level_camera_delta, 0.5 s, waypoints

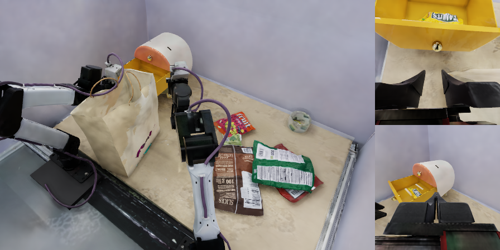R -52 600 831, -17 -24 96, 99 1 17, 0. L -284 706 811, 46 53 71, 85 -4 -52, 44. Camera 819, 0 73 68, 100 0 0

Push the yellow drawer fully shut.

L511470517516507495499
